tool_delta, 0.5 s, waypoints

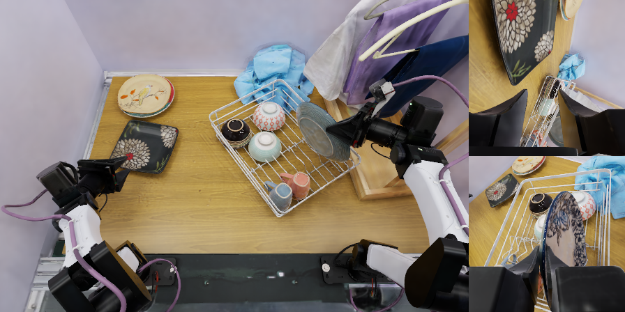R 259 610 435, -77 20 61, 64 31 71, 7. L -325 727 382, 10 50 86, 3 -87 50, 41. Camera 853, 0 87 49, 100 0 0

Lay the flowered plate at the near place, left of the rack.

R566391512499501480493 L496590465486493539513
